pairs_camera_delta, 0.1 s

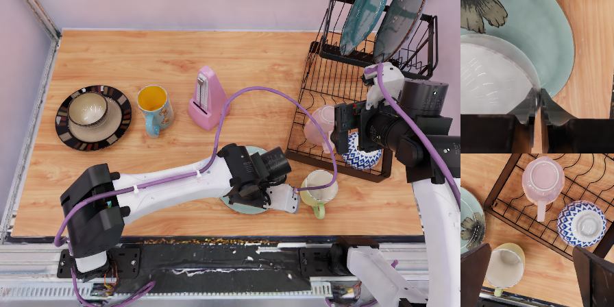R 269 -49 653, -18 -35 92, 97 -24 9, 85. L 31 105 764, 21 35 91, -23 92 -30, 4. Camera 819, 2 -37 -93

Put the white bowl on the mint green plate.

R: position x=+0 y=+0 z=+0 grip=+1 | L: position x=+9 y=-1 z=+2 rotation rx=+0.5 ry=+2.3 rz=+0.3 grip=-4
